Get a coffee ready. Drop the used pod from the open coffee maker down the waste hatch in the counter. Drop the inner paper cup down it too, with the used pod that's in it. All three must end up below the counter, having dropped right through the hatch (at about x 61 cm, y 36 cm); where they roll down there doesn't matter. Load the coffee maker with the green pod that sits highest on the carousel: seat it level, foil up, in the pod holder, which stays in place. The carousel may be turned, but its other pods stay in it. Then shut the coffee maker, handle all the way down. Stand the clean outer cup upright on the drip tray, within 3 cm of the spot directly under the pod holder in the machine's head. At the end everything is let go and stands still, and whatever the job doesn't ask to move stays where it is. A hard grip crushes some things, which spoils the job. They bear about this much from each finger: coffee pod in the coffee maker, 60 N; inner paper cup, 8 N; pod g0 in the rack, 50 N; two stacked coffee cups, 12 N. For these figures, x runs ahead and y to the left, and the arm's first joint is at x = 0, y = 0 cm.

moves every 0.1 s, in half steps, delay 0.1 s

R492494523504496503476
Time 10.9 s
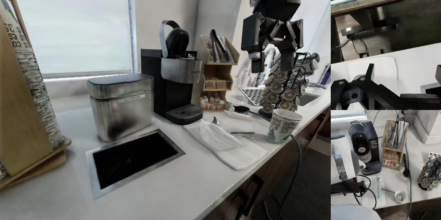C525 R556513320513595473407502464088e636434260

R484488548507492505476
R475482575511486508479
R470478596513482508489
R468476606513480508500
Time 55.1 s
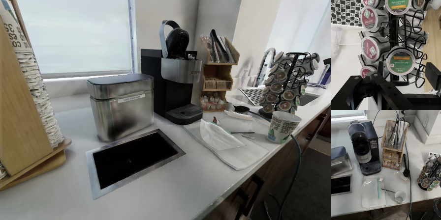C525 R669508399460548578410497456064e688458236

R500496500507498497500
R498496500
R496496499
R494498497
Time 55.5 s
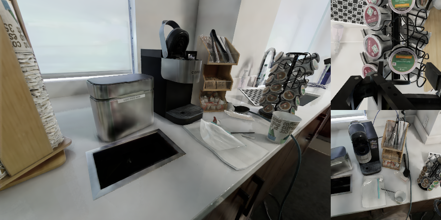C525 R670508400461547579410499455064e688458237

R494498497
R496500497
R496500497
hold
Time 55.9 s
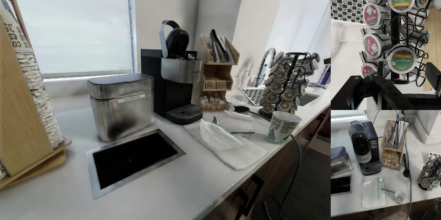C525 R669508400460547579411500455064e689458236

hold
hold
hold
hold
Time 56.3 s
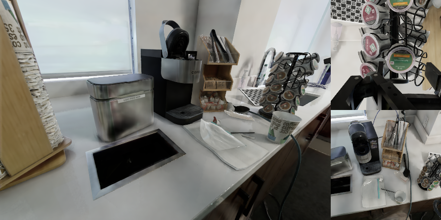C525 R669508399460546579411499455064e689459236

R496506512
R492510521
R489512527
R489512527
R494510525
R500508524
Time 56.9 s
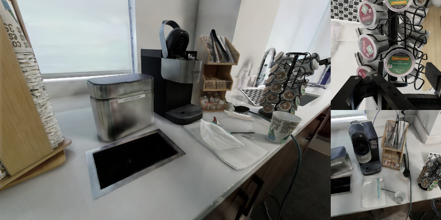C525 R666509402459545579411499455064e691459239

R502508523
R504508525
R504508525
R505506521497502495500
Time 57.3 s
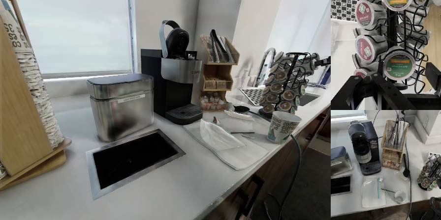C525 R665511404459545579411498454064e693460242

R507504517497502495500
R510502514497502495500
R512502510497502495500
R512502510497502495500
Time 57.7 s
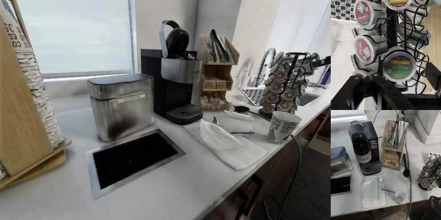C525 R664511405458545579411498454064e693460243

R511502510497502495500
R509502510497502495500
R505504507
R501502504
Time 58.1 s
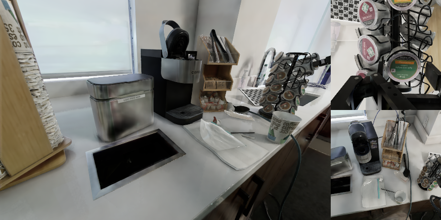C525 R666511406460546579411500455064e692459244

hold
hold
hold
R499498496
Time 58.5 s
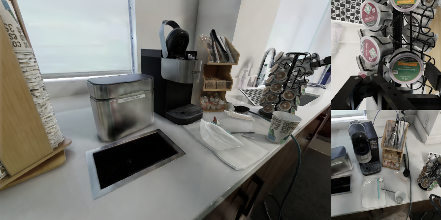C525 R666512407461547579410501455064e691457245

R499498496
R499498496
R499498496
R499498496
R499498496
R499498496
R499498496
R499498496
R496500497
R496500497
R496500497
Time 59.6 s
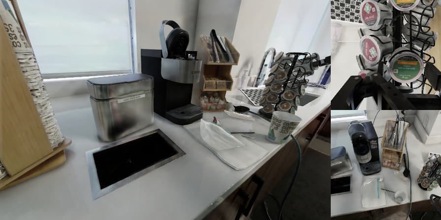C525 R666511406460547579411500455064e692458245

hold
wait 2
R498500500500500500460
R500500500500500500460
R500500500500500500460
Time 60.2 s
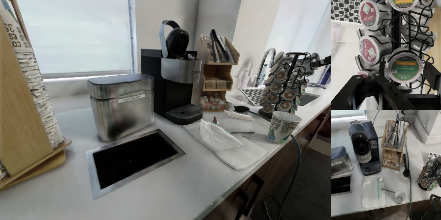C525 R666511406460547579411499455055e692458245

R500500500500500500460
R500500500500500500460
R500500500500500500460
hold
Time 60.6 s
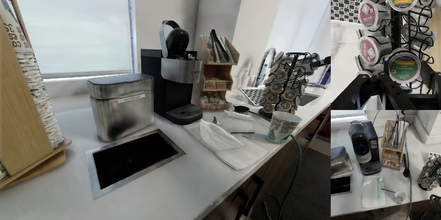C525 R666511406460547579411499455050e692458244

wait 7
R503494492
R509488483
R515480470
R521474459
R519474457
R517478460
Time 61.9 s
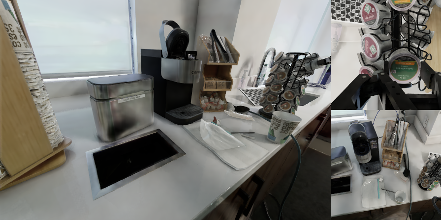C525 R668509402460547579410499455050e690458240

R511482467
R506486477
R503490480
R503490482
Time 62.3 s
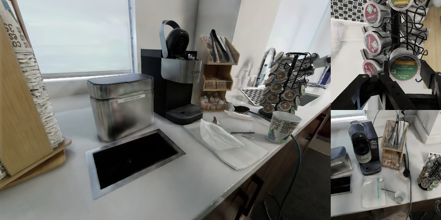C525 R670506398460546579410499456050e688459234

R505492483
R505492483
R504494487
R501496492
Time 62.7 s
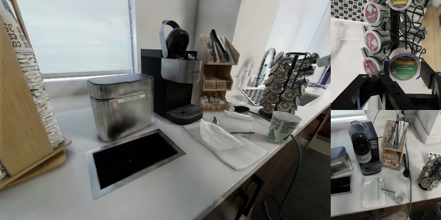C525 R671504396460546579410499455050e687459232

R499498496
hold
hold
hold
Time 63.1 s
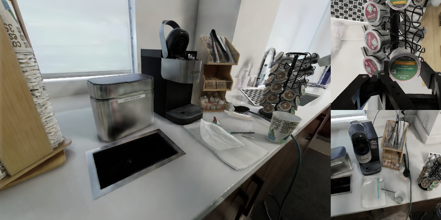C525 R671504395460546579411499455050e686459231

hold
hold
hold
R475496494494500497490
